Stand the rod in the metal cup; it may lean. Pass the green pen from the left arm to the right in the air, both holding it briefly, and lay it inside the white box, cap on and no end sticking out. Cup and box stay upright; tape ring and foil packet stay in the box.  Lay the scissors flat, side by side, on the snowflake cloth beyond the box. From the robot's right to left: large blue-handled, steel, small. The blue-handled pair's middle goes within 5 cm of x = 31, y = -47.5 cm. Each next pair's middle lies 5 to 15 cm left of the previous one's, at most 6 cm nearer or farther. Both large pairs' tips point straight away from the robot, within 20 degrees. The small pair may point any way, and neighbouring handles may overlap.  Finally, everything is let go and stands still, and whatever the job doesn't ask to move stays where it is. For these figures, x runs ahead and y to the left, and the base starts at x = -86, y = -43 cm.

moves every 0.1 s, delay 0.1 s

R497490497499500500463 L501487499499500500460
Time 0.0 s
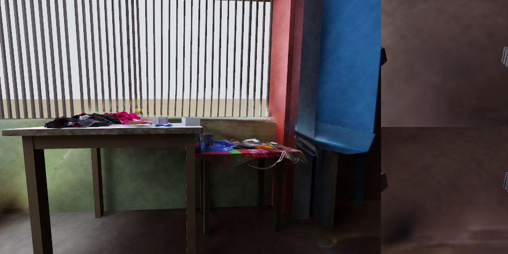C505 R602682389502567575600498499092e605641261 L403697372500569572600499501092e399644244 E500504

R493481495498500500463 L501474497498499500460
R489470492498500500474 L501459496497499500460
R487462489497500500487 L502449495496500499460
R487460489497501500495 L502446496497500499467
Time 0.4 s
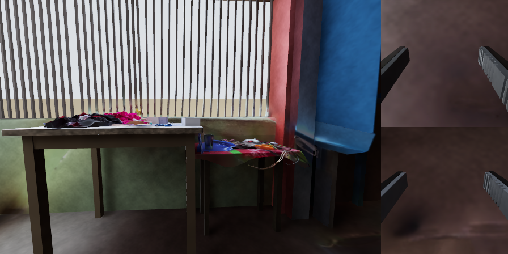C505 R598670385502570572600498500059e603641264 L404681370499573569600500501042e398643249 E500504

R486460490497501501500 L502446496497499500480
R486460489497500501500 L502446495496499500492
R486459490497500500500 L502445496496500499500
R486459490497500500500 L502445497497500499500
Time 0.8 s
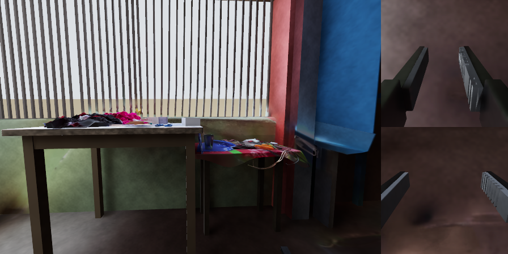C505 R593653380502573568600499498057e600638273 L404657368499577564600500501024e397641264 E500504

R486459490497500500500 L503445497497500500500
R486459489497501500500 L503445496497499500500
R486458490497501500500 L503444496497499499500
R487458490497500500500 L503444497497500499500
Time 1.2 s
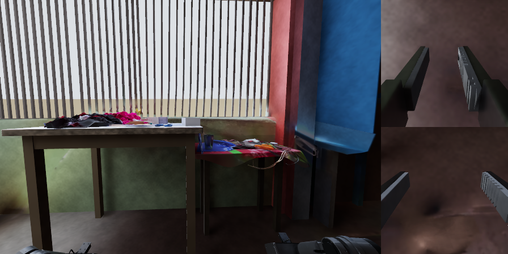C505 R587635375502576565600499497057e596632286 L405634366498580560600501501023e399631286 E500504

R487458490497500500500 L504444497497500499500
R486458490497500500500 L504444497497499499500
R486457490497501500500 L503443497497499499500
R487458490497501500500 L504444496497500499500
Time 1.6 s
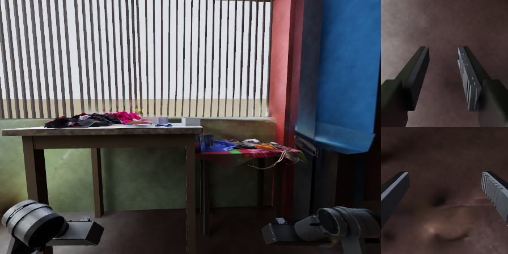C505 R582617370502580560600500497057e591619302 L406610364498583555600501502023e404612308 E500504

R487458490497500500500 L504444496497500499500
R487458490498500500500 L504444496497500499500
R487458489498501500500 L504444496497500499500
R487458489497501500500 L505444496497500499500
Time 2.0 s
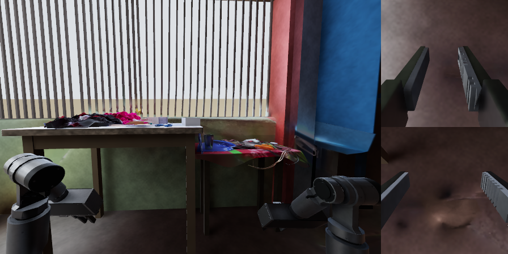C505 R576600364502582557600500496057e581603312 L409586363500586550600499503023e405587321 E500504

R488457489497501500500e412458491 L502444495496501501500
R485462488501501500500 L502444495496501500500
R490475488496501501500e446466480 L502467498
R490475492498501500500e472470488 L503467498498500500500
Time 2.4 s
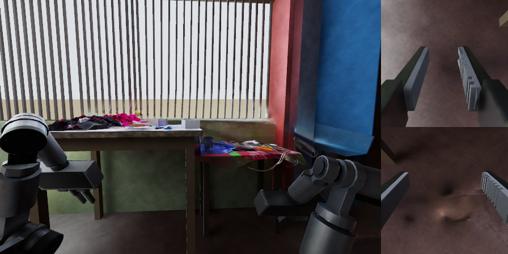C504 R568588357502584555600500496057e558590308 L407568358499589545600501502023e393565322 E500504

R494477496497501500500 L503475498e489470499
R492474494499500500500 L503467498499500499500e500467500
R495477496497500500500 L502476498
R493475494499501499500 L504471498501501498500
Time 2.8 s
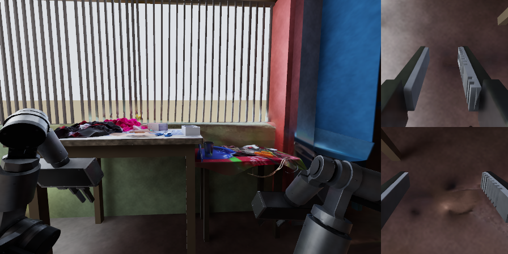C504 R567591355502585552600500496057e554591306 L410569357499590544600500501023e394564322 E500504

R495477495498501500500e490473495 L502475498498500500500e495470499
R493474494499500500500e487472493 L502472499501500499500
R494477496498500499500 L503475498499500499500
R499488499 L502486498496499500500
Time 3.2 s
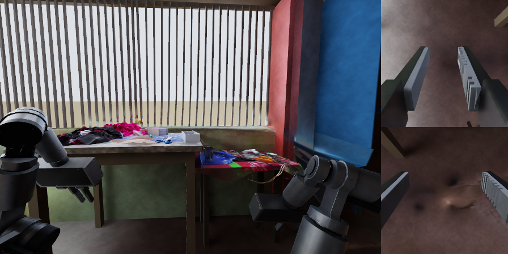C504 R565591352502587550600500496057e552590303 L411567356499591542600500502023e395562321 E500504

R495479495 L503479499501501498500
R495480496499501500500e493477495 L503478499500501499500
R499490500 L502485498495499501500
R494478495498500500500 L502478499500500498500
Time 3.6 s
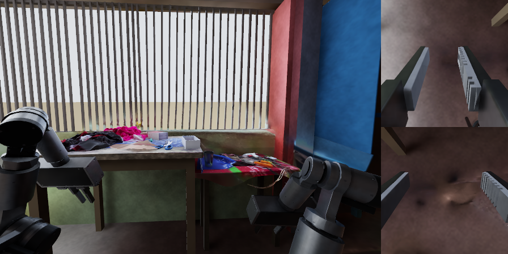C504 R559596353502588547600501495057e545593305 L407570358499591540600500502023e390565324 E500504

R494479495 L503478499500500498500
R499491500 L502486498496499501500
R495480496499501499500e492477494 L502478499501501498500
R495479496e491476493 L503477499500501498500
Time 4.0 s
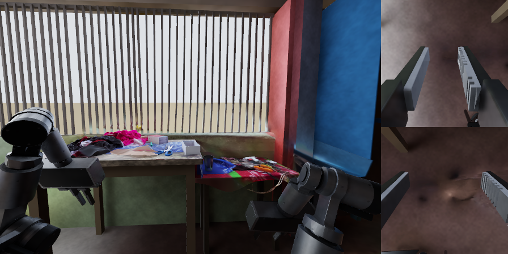C504 R561596352502589546600501494057e547592303 L411568360501592540600499500023e394562327 E500504

R498490500 L502486498495499501500
R494479495499500500500 L503479498500500499500
R495480495 L503478498500500499500
R499491500 L502485499496499501500
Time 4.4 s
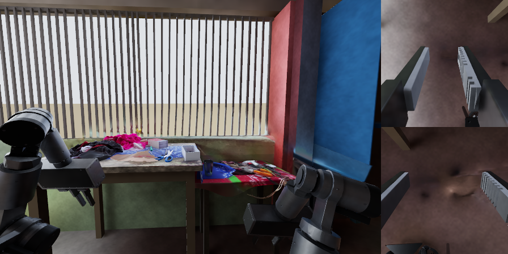C504 R558600346502589545600500495057e544595296 L411571353500593538600499501023e393564321 E500504

R494479496498501499500 L502478499501501498500
R494479496 L503478498500501498500
R499490500 L502486498495499501500
R495480495499500500500 L502478499500500498500
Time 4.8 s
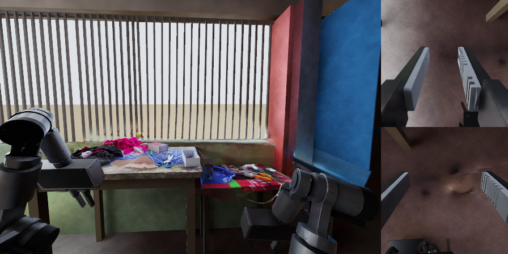C504 R556603345502591542600501493057e542596294 L411571355500594535600500501023e392563323 E500504

R495479496 L503477499500500499500
R499490500 L502485498496499501500
R494479495499500500500 L503479499501501498500
R494480496 L503478499500501499500
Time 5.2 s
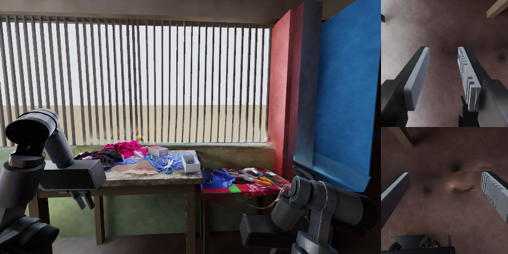C503 R556604344501591541600501494057e543598292 L413571353500594534600499501023e394562322 E500504

R499491500 L502485498495499501500
R495479495499501499500 L503479498500500498500
R494479496 L503478499500500499500
R498491500e505491496 L502485499496499501500
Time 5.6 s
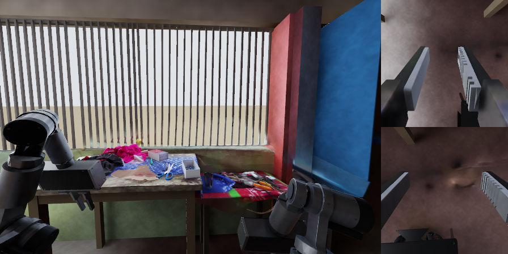C504 R553609343501592540600501495057e542600291 L412573352499595531600500503023e393564321 E500504

R495480495498500500500e504481503 L502478498501501497500
R496480496 L503478498500501498500
R499490501 L502486499495499502500
R494479496 L503479499500500498500
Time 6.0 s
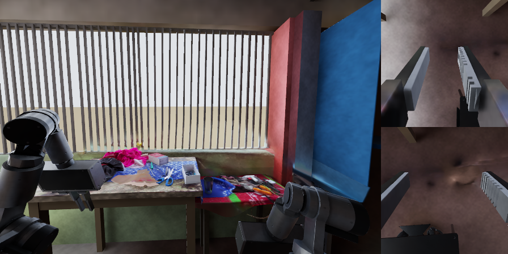C504 R551612343502593538600501493057e540603290 L411574354499596529600501501023e391564324 E500504

R494480496 L503477498500500498500
R498491500 L502485498496499502500
R495479495498500499500e503479503 L503479499501500498500
R495480496e504480502 L503477499500500498500
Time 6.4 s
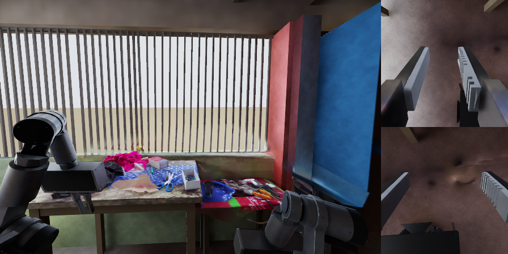C504 R551613340501593536600501494057e542604288 L415574353500596528600499501023e395563324 E500504

R499491501 L502485498496500502500
R495479495499501500500 L503479498500501498500
R495480495 L503478499499500498500
R499491501 L502485499496499502500
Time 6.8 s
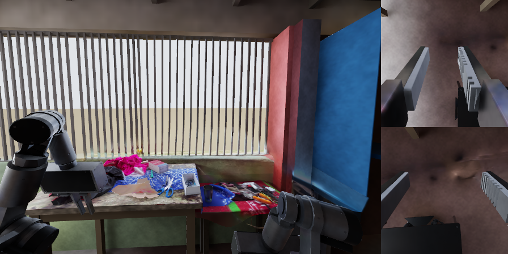C504 R546616339501594535600501494057e540605286 L412575351499597525600500502023e392563322 E500504

R494480496498500499500 L502478498501500498500
R494480495e504480501 L502477498500500498500
R499491500e507491496 L502485499496499502500
R495480496499500500500 L503479498500500498500
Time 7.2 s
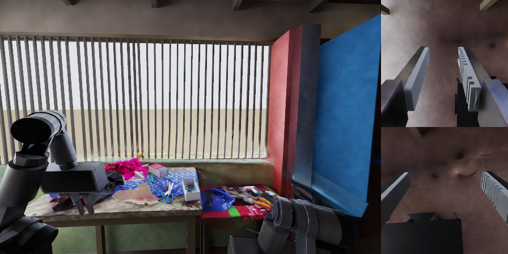C504 R546622335502594533600501492057e540610282 L415578351499597523600501501023e393566323 E500504

R495480496 L503478498499501498500
R499491500 L502485499496500501500
R494480495499500499500 L503479499501500498500
R494480496 L503478498500500499500
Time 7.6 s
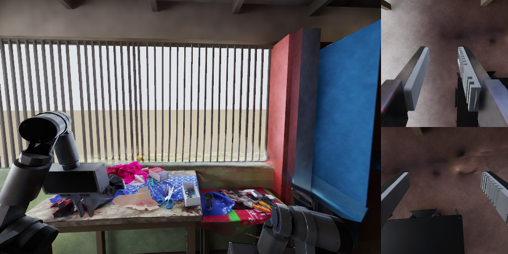C504 R544620332501595532600501493057e542608279 L415575347500597522600499501023e394562320 E500504

R499491500e507490497 L502485499496500502500
R495479495499501500500e505481505 L503479498500500497500
R495480496 L503477498499500498500
R498492501 L502485499496500502500
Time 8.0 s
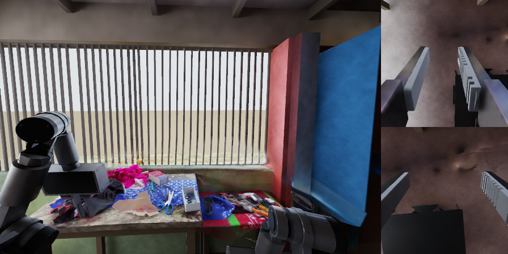C505 R544627330501595531600501492057e544615278 L417580346501598520600499502023e396567320 E500504

R494480496499500499500 L503479498501500498500
R495480496 L503477498500500499500
R498491500e507489496 L502485499496500502500
R494480495498500500500e504480504 L503479498500500497500
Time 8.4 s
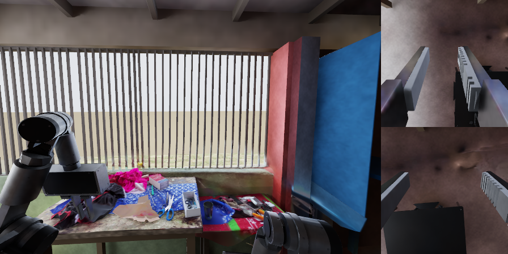C504 R540628332501596529600501492057e541614278 L415579349500598517600500502023e393564323 E500504

R496480496 L503477498499500498500
R499491500 L502485499496500502500
R494480495499500499500 L502479498500500498500
R494481496 L503477498500500499500
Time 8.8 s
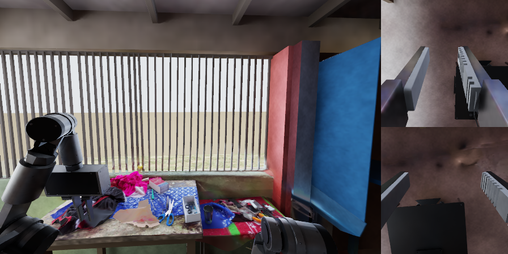C504 R537629329502596526600501490057e540615276 L415579349501599516600499500023e392564324 E500504

R498492500 L502485499497500502500
R501497501e507497500 L502493500
R501498501e506500505 L502498500
hold
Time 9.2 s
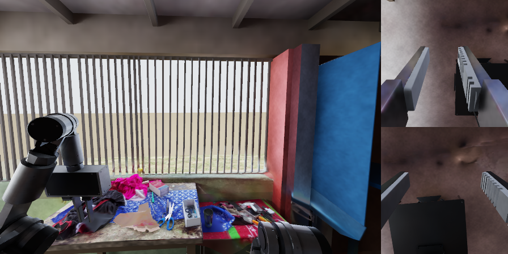C504 R538637332501596526600501491057e542621279 L416584352499599514600501500023e393569328 E500504

hold
hold
E500737
E500737
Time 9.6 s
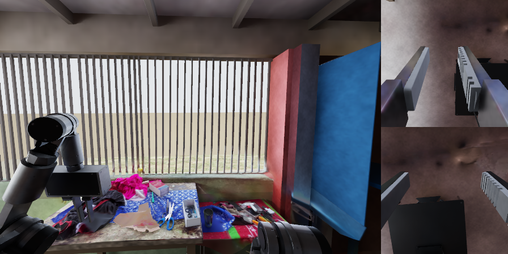C504 R538636333501596527600501491057e542621279 L416584352499599514600501500023e393569328 E500521

E500691
E500621
E500549
E500510
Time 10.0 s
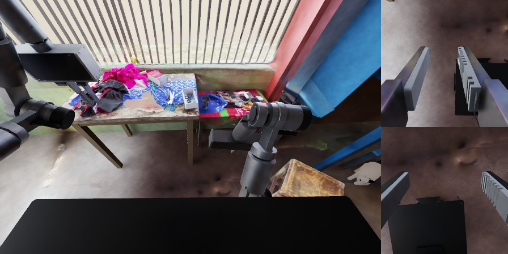C550 R536623321501596527600501492057e540608267 L415571339499599514600501501023e392556315 E500550

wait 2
B504502500
B508505499
B512507499
B515509499
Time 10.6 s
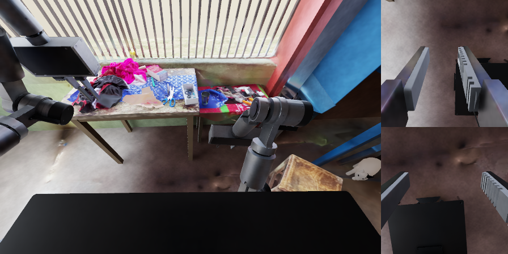C552 R535623321501596527600501492057e540607268 L414570340499599514600501501023e391555316 E500552

B516510499
B516510498
B516510498
B516510498
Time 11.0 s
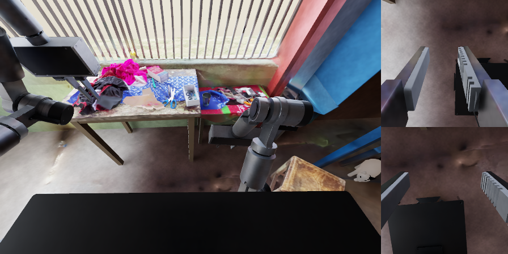C551 R537624322501596527600501492057e542609268 L416572340499599514600501501023e393556316 E500552

B516510499
B516510499
B515510498
B515510498
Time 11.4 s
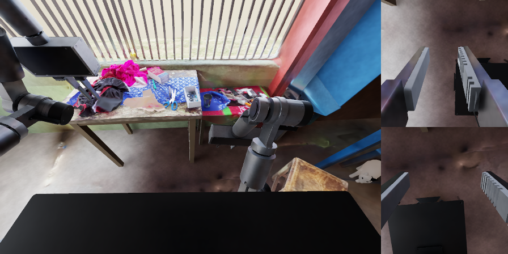C551 R537624322501596527600501494057e543609269 L415572339499599514600501503023e393556314 E500552

B515509498
B516509498
B516509499
B516510499
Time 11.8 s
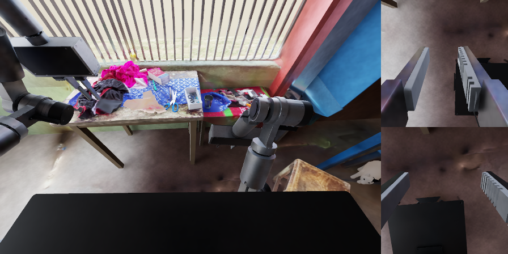C551 R536623324501596527600501492057e540608271 L415571343499599514600501501023e392555319 E500552

B516510498
B516510498
B516510498
B515510498
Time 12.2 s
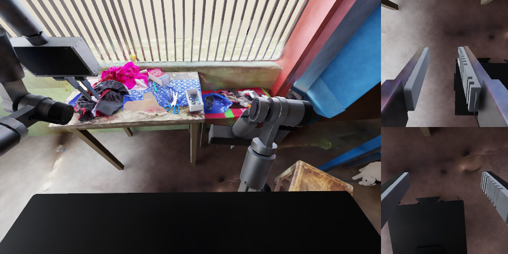C552 R536625319502596527600501491057e541609265 L415572338499599514600501500023e392557314 E500552

B515510498
B515510499
B516510499
B516509499
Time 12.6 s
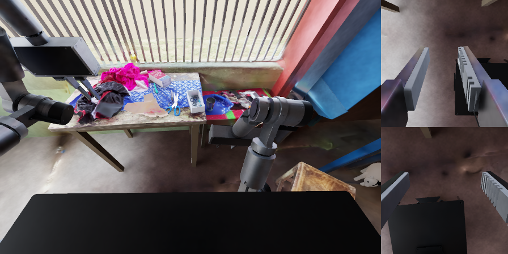C551 R538628321501596527600501493057e544612267 L417575338499599514600501502023e394560314 E500552

B516509498
B516509498
B516510498
B516510498
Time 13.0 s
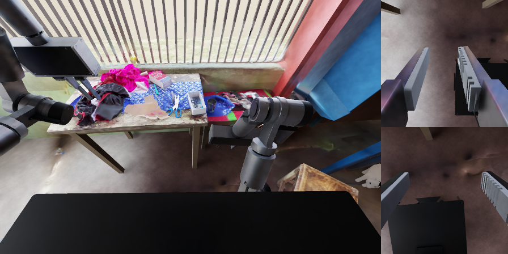C551 R535627322502596527600501491057e539611269 L414574342499599514600501500023e391559318 E500552

B515510498
B515510498
B515510499
B516510499
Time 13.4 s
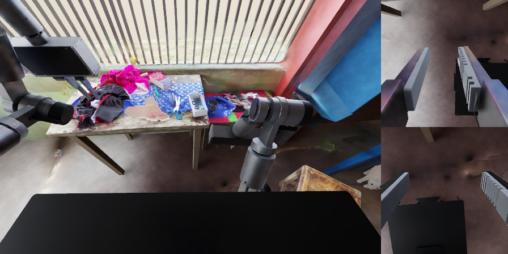C551 R538627320501596527600501492057e543611267 L417574339499599514600501501023e394559315 E500552

B516510499
B516510498
B516510498
B515509498
